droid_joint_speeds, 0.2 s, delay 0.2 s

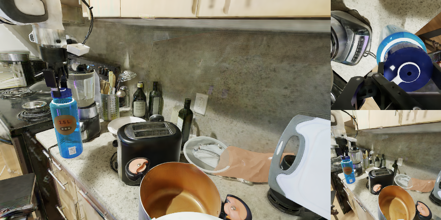R joints 34 -21 5 -134 2 114 -123, 341 282 446, 2 1 -100, -34 -94 -2, 68. Camera 367 -413 658, 50 77 -39, 86 -51 9

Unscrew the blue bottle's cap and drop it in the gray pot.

[0.00, -0.01, 0.00, -0.01, 0.00, 0.01, 0.00, 0.67]
